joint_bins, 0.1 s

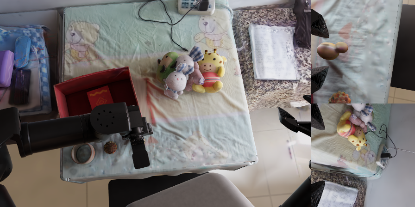R joints 5 -3 -45 -134 33 49 91, 371 -425 221, 77 28 -58, 34 -94 -1, 92. L joints -75 39 -107 -111 -27 -1 -70, 330 79 52, 0 1 -100, -13 99 1, 55. Camera 179 25 992, 28 -2 -96, -9 -100 0

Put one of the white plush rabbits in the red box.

149 128 148 111 101 142 80 255 122 133 132 120 134 128 122 154
